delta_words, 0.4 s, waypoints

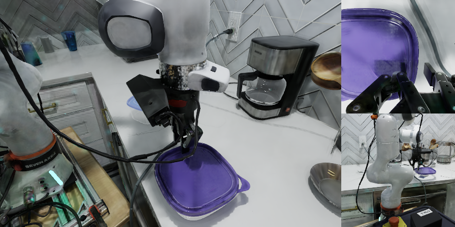R 21 324 333, 1 100 0, -42 0 91, 35. Camera 398, -1 57 82, 100 2 0

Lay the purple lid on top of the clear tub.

R left 3 up 60 away 1 tipaway 0 open 1
